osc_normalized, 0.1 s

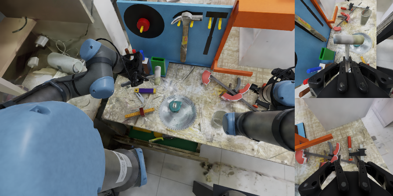R 509 -359 536, 43 -16 -89, -37 -93 -1, 49. L 456 176 631, 23 -45 -86, -97 -15 -18, 14. Camera 97 -13 1296, 35 22 -91, 23 -96 -14

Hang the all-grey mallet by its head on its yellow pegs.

[-0.060, -0.117, -0.051, 0.026, 0.130, -0.023, 0.06, 0.068, -0.094, 0.057, -0.072, -0.063, 0.171, 1.00]
